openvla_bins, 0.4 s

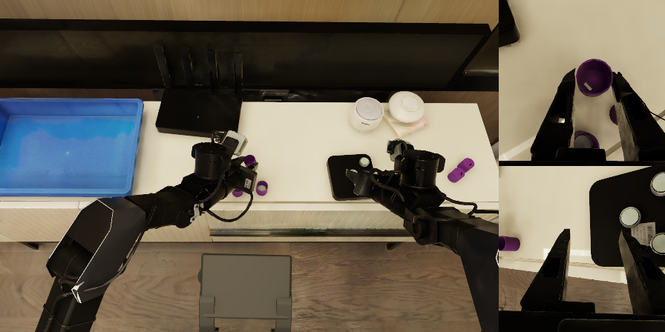R 238 21 837, -35 -31 88, 89 19 42, 37. L -2 -7 877, 48 -35 81, 86 37 -35, 26. Camera 854, 2 -44 -90

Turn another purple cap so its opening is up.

143 130 129 140 154 94 91 127 140 154 129 105 155 50
